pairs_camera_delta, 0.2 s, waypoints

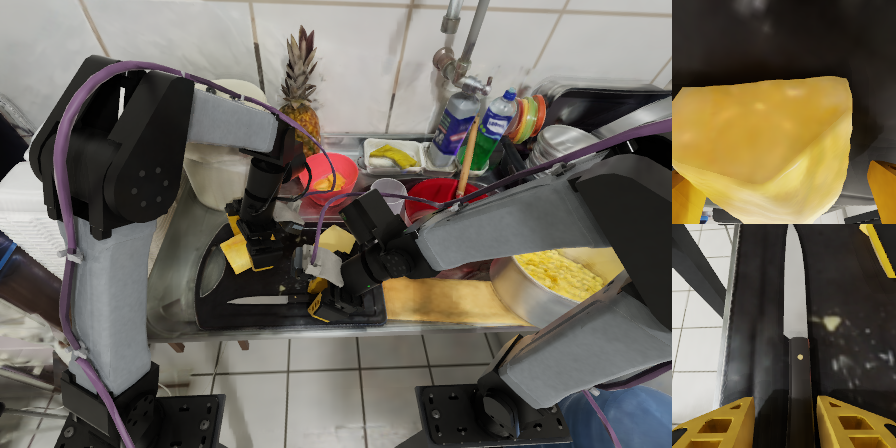R -38 132 546, -72 50 48, -6 -74 67, 31. L -172 47 613, -33 76 56, 53 64 -56, 89. Camera 532, 4 -66 -75

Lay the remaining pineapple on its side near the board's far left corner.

R: position x=+6 y=-32 z=-34 rotation rx=+0.6 ry=-0.1 rz=-0.3 grip=+1 | L: position x=+3 y=-41 z=-40 rotation rx=+2.2 ry=+1.2 rz=-1.2 grip=+1
